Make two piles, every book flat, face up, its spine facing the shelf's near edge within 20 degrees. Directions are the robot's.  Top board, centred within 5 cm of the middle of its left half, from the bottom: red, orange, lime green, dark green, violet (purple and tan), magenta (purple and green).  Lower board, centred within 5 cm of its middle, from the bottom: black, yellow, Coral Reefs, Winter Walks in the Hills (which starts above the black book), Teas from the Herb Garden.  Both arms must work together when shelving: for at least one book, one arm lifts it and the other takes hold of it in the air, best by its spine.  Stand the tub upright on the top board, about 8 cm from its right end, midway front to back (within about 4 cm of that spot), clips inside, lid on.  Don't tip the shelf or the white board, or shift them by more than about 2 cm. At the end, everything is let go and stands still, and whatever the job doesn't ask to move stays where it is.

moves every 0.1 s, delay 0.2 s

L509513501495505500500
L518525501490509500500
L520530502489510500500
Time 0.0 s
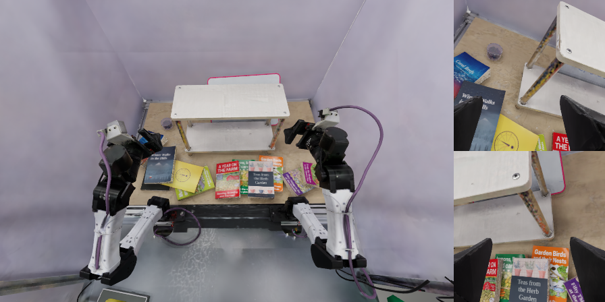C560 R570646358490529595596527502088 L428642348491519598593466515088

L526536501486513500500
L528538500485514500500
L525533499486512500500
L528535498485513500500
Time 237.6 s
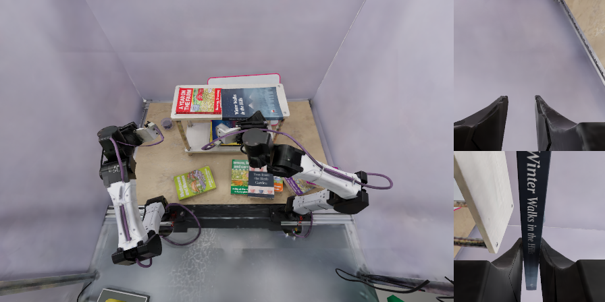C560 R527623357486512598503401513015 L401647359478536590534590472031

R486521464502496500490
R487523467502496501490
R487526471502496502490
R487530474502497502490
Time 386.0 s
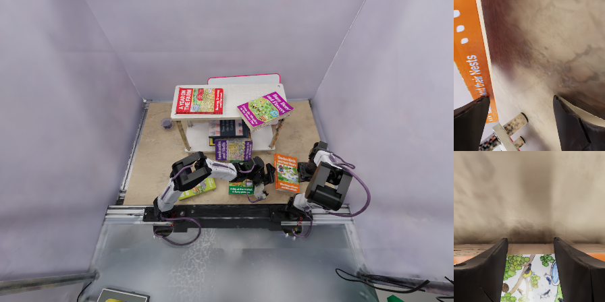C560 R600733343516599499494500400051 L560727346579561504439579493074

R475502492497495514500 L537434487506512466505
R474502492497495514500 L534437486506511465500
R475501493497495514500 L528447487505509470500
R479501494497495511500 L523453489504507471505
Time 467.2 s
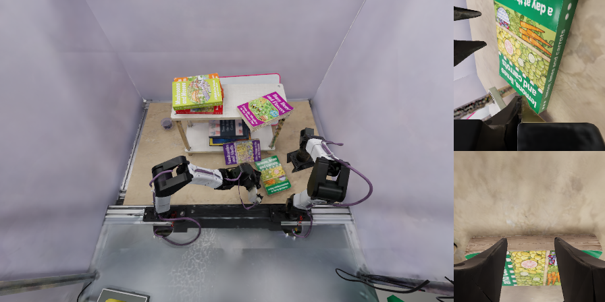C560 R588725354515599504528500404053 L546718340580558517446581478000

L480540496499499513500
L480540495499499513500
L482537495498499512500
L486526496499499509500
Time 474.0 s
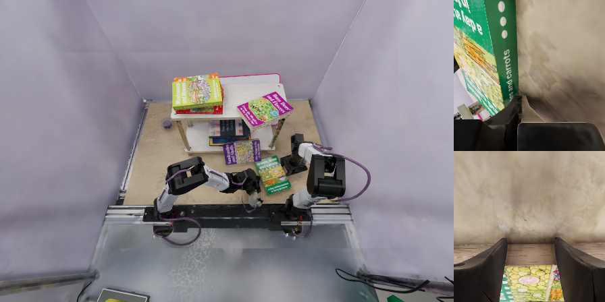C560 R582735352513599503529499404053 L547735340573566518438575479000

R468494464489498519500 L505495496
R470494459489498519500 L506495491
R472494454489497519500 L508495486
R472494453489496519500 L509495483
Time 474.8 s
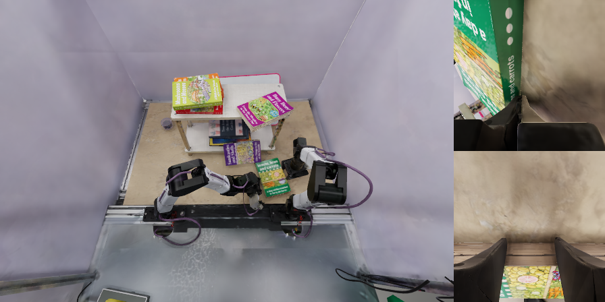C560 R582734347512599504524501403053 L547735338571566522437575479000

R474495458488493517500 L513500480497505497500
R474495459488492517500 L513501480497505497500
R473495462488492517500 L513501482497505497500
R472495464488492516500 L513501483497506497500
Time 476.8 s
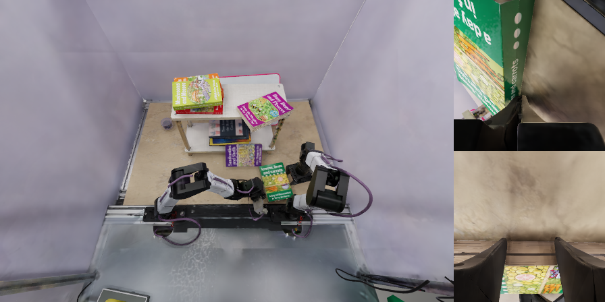C560 R586734340508600499525497403053 L550735333569568523435573478000

R483495474492493514500 L526491487498506494500
R479495476493493513500 L521491488498507494500
R477495478493493513500 L519491489498507494500
R475496478493494513500 L517494490498507494500
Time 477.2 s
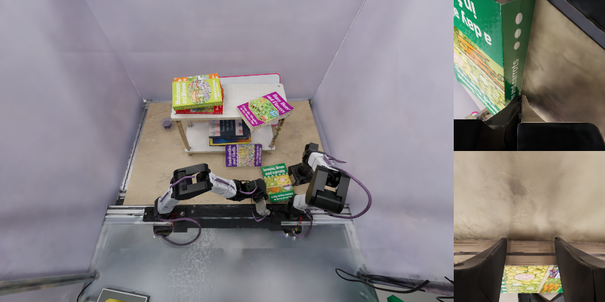C560 R589734339508600499525497403053 L553735332569569524435573477000

R473497479493494513500 L516496491498507494500
R473498479493494513500 L515497491498507494500
R473498479493494513500 L515499491498507494500
R473497478493494513500 L515500491498507494500
R473497478492495514500 L515500491498507494500
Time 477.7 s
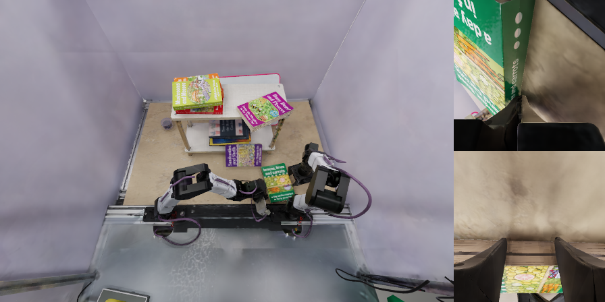C560 R589734339508600499526497403053 L553735332569569524435573477000

R473497477492495514500 L515500491498507494500
R473497477492495514500 L515500491498507494500
R473497477492495514500 L515500491498507494500
R473497477492495514500 L515500491498507494500
R473497477492495514500 L515500491498507494500
R473497477492495514500 L515500491498507494500
R473497477492495514500 L515500491498507494500
R472497483492495514500 L513497497498507494514
R470497489492495514500 L512494502498507494511
R470497489492495514500 L512494502498507494509
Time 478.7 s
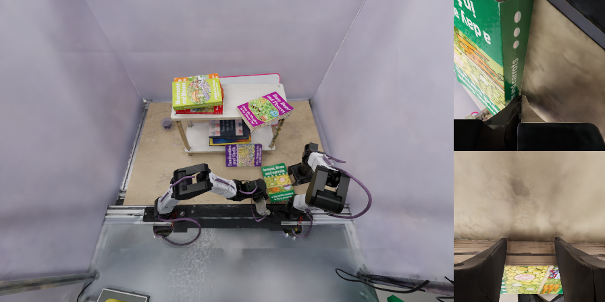C560 R589734339508600500526497403053 L553735332569569524435573477000

R468496483491494515500 L510497501497507495500
R471495478491495515500 L507492497498507492517
R472495479491496514500 L504487496499507489517
R472495479491496514500 L502485496499507488527
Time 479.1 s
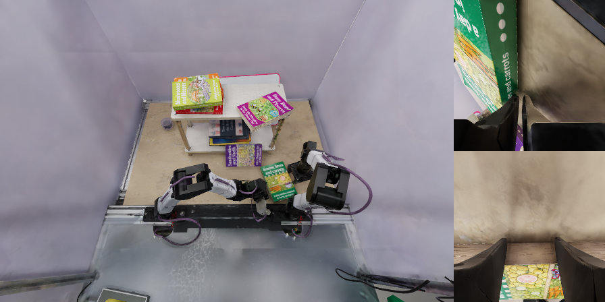C560 R589735342510599501526498404053 L553734332570568524436574478008

R468495477491495516500 L501487496499506489518
R468495478491496516500 L502486497499506491525
R468495479491496517500 L503487497499505491517
R468495479492496517500 L504486498499505492525
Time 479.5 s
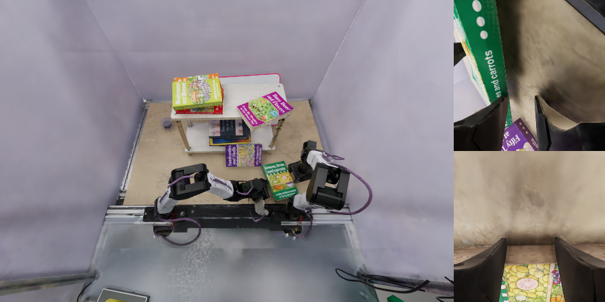C560 R591734343514599502527498404053 L553731332575562523442579481033

R467495479492496517500 L504487498499505492517
R467495480492496517500 L505485499499505492525
R467495480492496518500 L506486499499505492517
R467495480492496517500 L507485499499505492525
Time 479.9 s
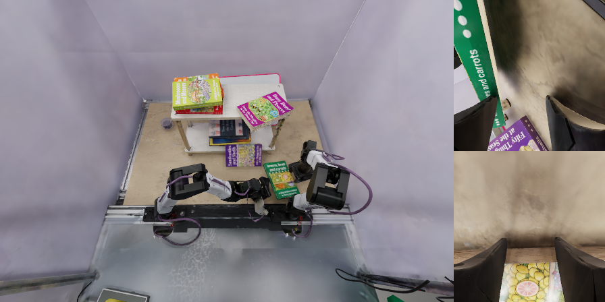C560 R592735343516599502527498404053 L553729332579557524446582482058

R466495480492496518500 L508487499499505493516
R467495482492496517500 L513478500501506488511
R469495483493496516500 L517472501502506485500
R470494484493496516500 L522462502504507480500
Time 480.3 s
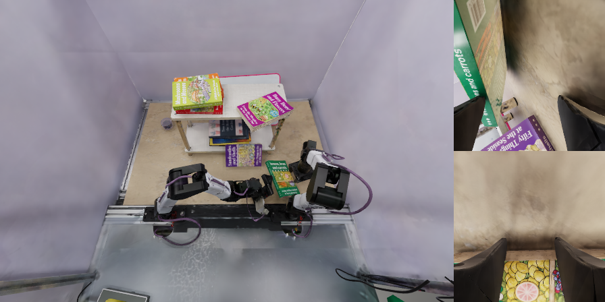C560 R592735343516599502527498404053 L555726332582552524451585482083

R471494485493497515500 L527453503505507476500
R471494485493497516500 L527452503505506477500
R470494485493497516500 L527447504507506474500
R469494485493497516500 L526445505508506474500
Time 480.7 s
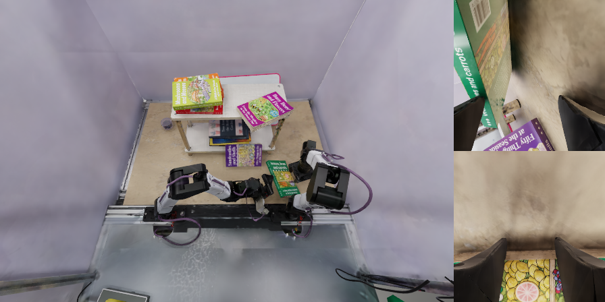C560 R592735343517599502527498404053 L556725332585547524456588483084

R469494485494496516500 L525443506508505473500
R470494486494497516500 L521447506508504476500
R471494487494497516500 L519448507508503476500
R473494489495498515500 L517451509508503476500
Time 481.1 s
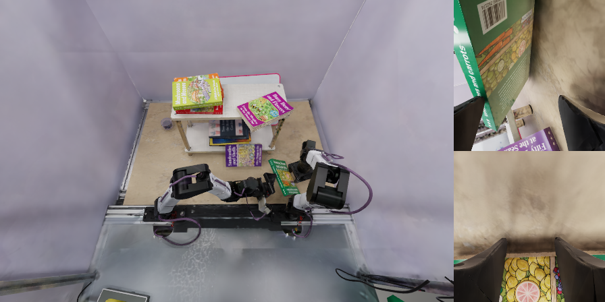C560 R591735343516599501528497404053 L561720333591534522468594485085

R477494491495498513500 L515454510508502478500
R481495494497499511500 L512458510507501482500
R485495496497499509500 L509462510506500485500
R487495497498499507500 L508463511506500488500
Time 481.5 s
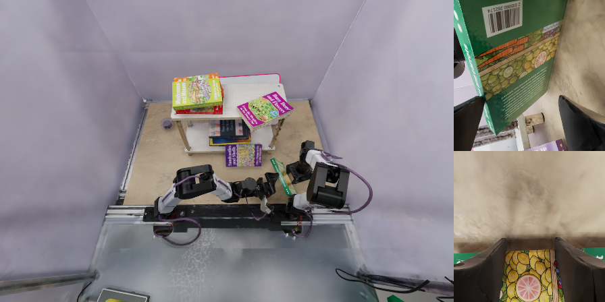C560 R587734341509600498529495405053 L563716332595523520478597489085

R490496498499499506500 L507465511506500488500
R493496500500500505500 L506466513505499491500
R497496502501500503500 L504468513503498494500
R502497505502500499500 L502472513502497498495
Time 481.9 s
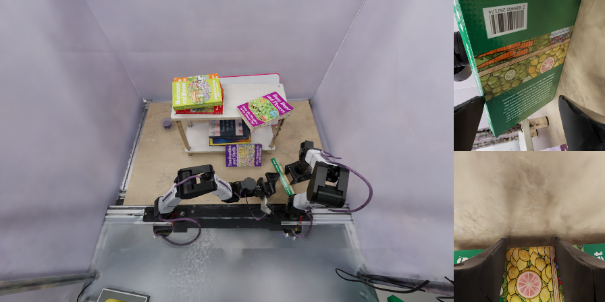C560 R585734340505600497531495405053 L564715332596521519481598490085

R507498506502501497500 L500476511501497501495
R511499509503501495500 L501469510501497500492
R513499511504501493500 L503457512502497496495
R514500511505501493500 L505448512503497492500
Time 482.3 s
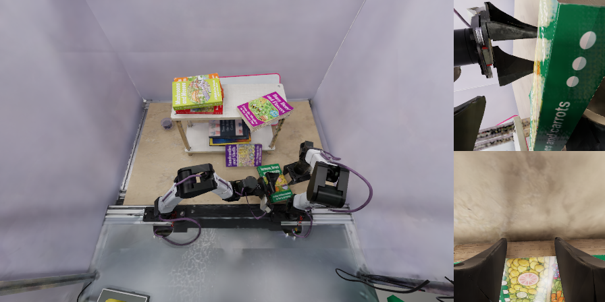C560 R582733339500600495531495405053 L563721333593532519470595487080

R513500510504501493500 L505447512503497490500
R513500510504501493500 L504450511503497489500
R513500510504501493500 L505451510504497488500
R513500510504501493500 L505450510504497488500
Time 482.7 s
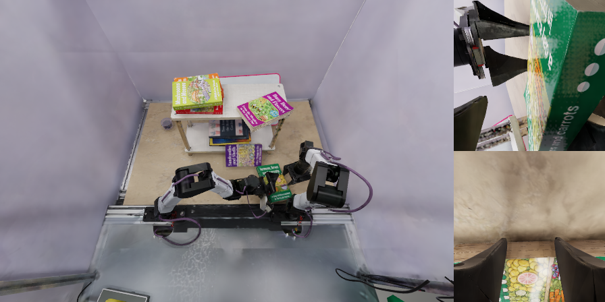C560 R582733339500600495531496405053 L563720334592535518467593487078

R513500509504501494500 L505450510504497488500
R511499508503501494500 L505452510504497488500
R508499507503501496500 L505458508504497489500
R505499505502500497500 L505470506503498492500
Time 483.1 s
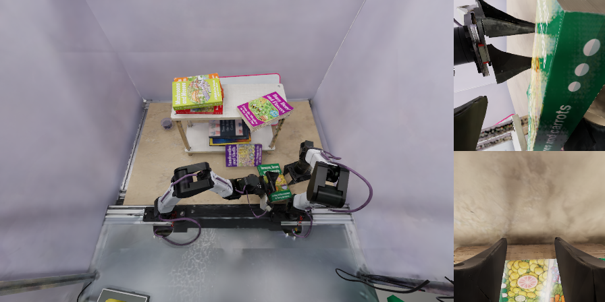C560 R584733340503600496531496405053 L563716335593532519470594487078

R502500502 L503485503502499495500
hold
L498512499
L497516499499500504500
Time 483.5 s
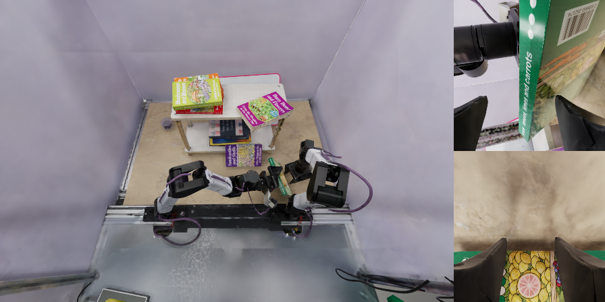C560 R585733342506600498530496405053 L566704336595521521481598490077

L497517499499500504500
L497517499499500504500
L497516499499500504500
L497516499499500504500
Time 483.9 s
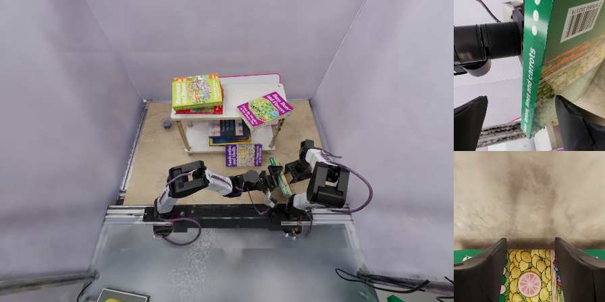C560 R585733342506600498530497405053 L566704336596521521481598490077

L497516499499500504500
L497516499499500504500
L497515499499500504500
L498511499499500503500
L499506499
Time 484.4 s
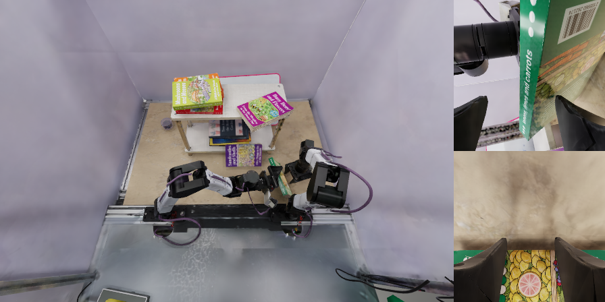C560 R585733342506600499530497405053 L565705336595522522480597490077

L500502499
hold
hold
R511493504501501498500
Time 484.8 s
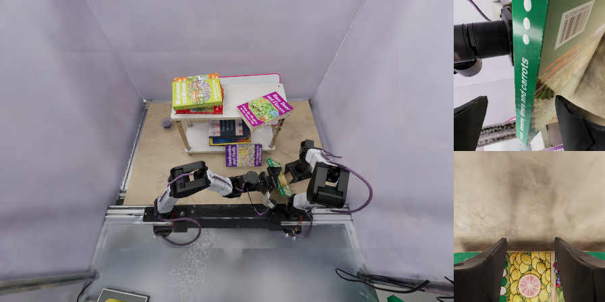C560 R586733342506600499530497405053 L565707336595523522479597489077

R523485510503501496500
R523485511503500496500
R528482515504499494500 L500503499498502506494
R527483512502497493500 L500505499496503511494
R528483510501498493500 L500504499496503514495
R522488507500497494500 L502496500495504515493
